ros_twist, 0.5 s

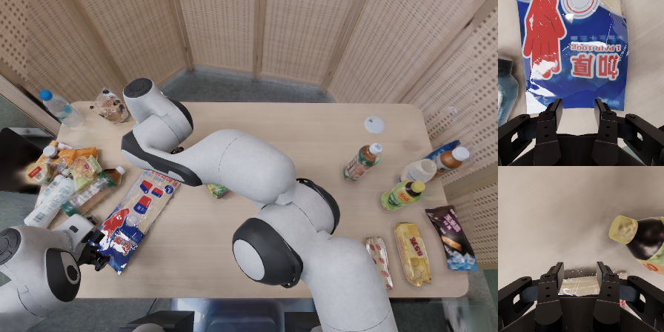R 587 243 55, -5 2 -100, -51 -86 1, 40. L 256 412 57, 4 -2 -100, -53 -85 0, 40. Camera 198 -21 892, 38 -1 -92, 1 -100 1

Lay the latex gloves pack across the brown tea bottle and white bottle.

right_twist: {linear: {x: 0.001, y: -0.001, z: -0.008}, angular: {x: 0.00, y: -0.01, z: 0.04}}
right_gripper: {position: 0.040}
left_twist: {linear: {x: 0.001, y: 0.001, z: -0.008}, angular: {x: 0.00, y: 0.00, z: 0.00}}
left_gripper: {position: 0.040}
